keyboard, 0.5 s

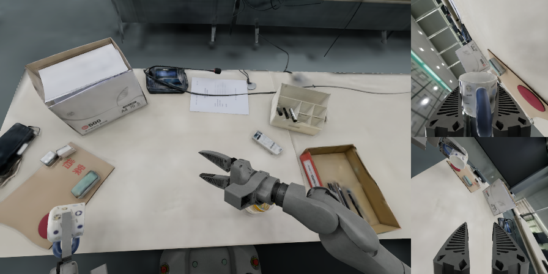R 21 579 167, -73 52 44, -5 -68 73, 74. L -393 622 -4, -33 5 94, -46 86 -21, 105. Camera 760, 4 91 42, 100 -5 0

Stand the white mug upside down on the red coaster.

L> a43 s6 k7 q3 j19 x28
